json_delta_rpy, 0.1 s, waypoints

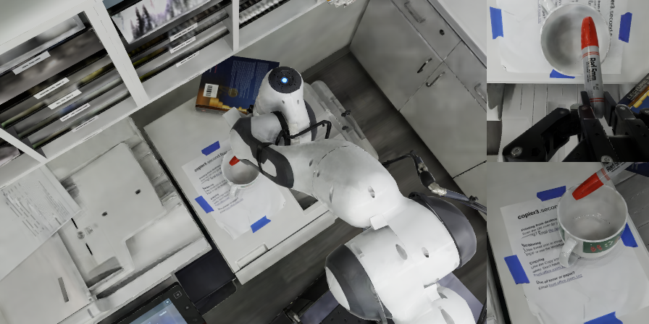R 616 -154 192, 4 12 -99, 99 -16 2, 20. Camera 367 139 1391, 19 -17 -97, -67 -74 0

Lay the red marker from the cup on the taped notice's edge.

{"arm": {"position": {"x": -0.5, "y": 10.7, "z": -4.1}, "rotation": {"roll": 2.4, "pitch": 0.6, "yaw": -0.1}, "grip": 0.00}}
